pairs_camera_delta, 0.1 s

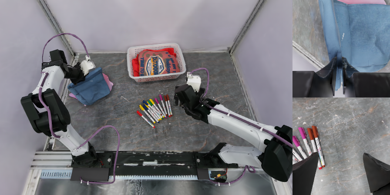R 207 7 821, 12 -39 91, 99 10 -9, 81. L -361 -110 901, 32 -6 94, 49 86 -11, 10. Camera 863, -2 -49 -87

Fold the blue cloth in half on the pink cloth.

R: position x=+0 y=+0 z=+0 | L: position x=+20 y=+12 z=-23 rotation rx=+8.6 ry=-2.6 rz=+0.8 grip=-10
